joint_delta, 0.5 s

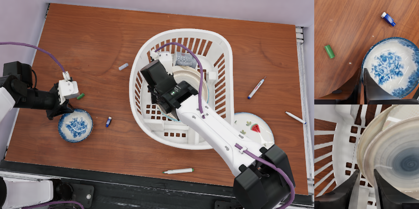R joints 43 120 95 -35 14 26, 372 16 88, 50 16 -85, 24 -97 -5, 25. L joints 18 95 62 -57 38 79, 284 320 85, 18 -59 -79, -89 -44 12, 5. Camera 144 3 778, 26 3 -96, 11 -99 0

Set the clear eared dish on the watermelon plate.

R504504507491498495499 L519492486531473541495
